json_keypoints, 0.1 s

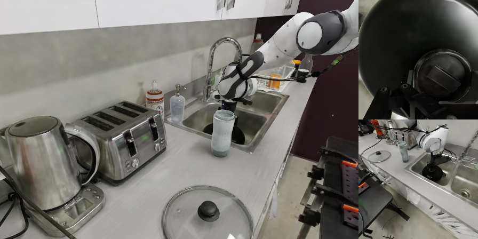R 620 -367 132, 1 1 -100, -85 53 0, 78. Camera 296 624 703, 47 -75 -46, -84 -54 2
{"arm": {"points": [619.6, -368.7, 252.1, 661.7, -393.1, 132.1, 578.9, -341.4, 132.2]}}

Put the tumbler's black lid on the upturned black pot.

{"arm": {"points": [623.8, -371.3, 242.0, 648.9, -386.0, 122.0, 599.5, -355.7, 122.0]}}
